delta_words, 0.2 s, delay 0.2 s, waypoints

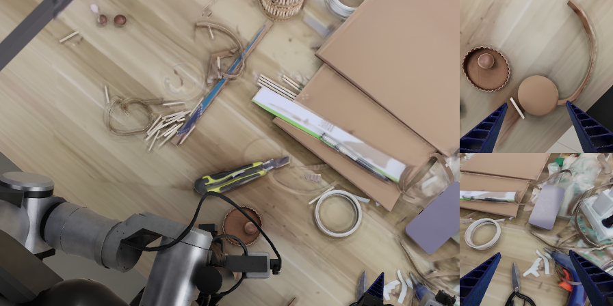R 311 908 -21, 32 62 72, 91 0 -41, 103. L -22 972 13, 22 98 0, 2 -1 -100, 89. Camera 1023, 0 97 24, 100 0 0

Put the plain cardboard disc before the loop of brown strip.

R right 0 tipaway 0 open 1 L down 3 near 2 tipnear 2 ccw 17 tipleft 2 open 1
